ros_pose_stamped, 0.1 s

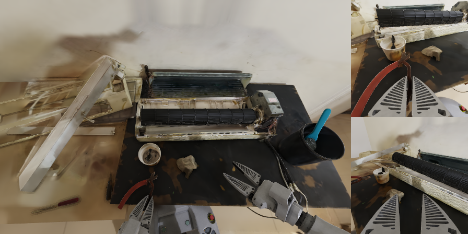R 366 -272 155, 78 46 -43, 51 -86 0, 58. L 336 94 84, 66 -39 -65, -51 -86 1, 11. Base. Camera 325 8 798, 47 -14 -87, -23 -97 4
right_pose: {position: {x: 0.3657, y: -0.2720, z: 0.1545}, orientation: {x: -0.815, y: -0.221, z: -0.517, w: 0.140}}
right_gripper: {position: 0.0583}
left_pose: {position: {x: 0.3361, y: 0.0944, z: 0.0842}, orientation: {x: 0.876, y: -0.237, z: 0.405, w: 0.113}}
left_gripper: {position: 0.0112}
base: {forward: 0.0000, left: 0.0000, turn_left: 0.000}

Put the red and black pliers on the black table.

right_pose: {position: {x: 0.3660, y: -0.2722, z: 0.1546}, orientation: {x: -0.815, y: -0.222, z: -0.517, w: 0.139}}
right_gripper: {position: 0.0602}
left_pose: {position: {x: 0.3165, y: 0.0429, z: 0.0826}, orientation: {x: 0.867, y: -0.267, z: 0.401, w: 0.128}}
left_gripper: {position: 0.0000}
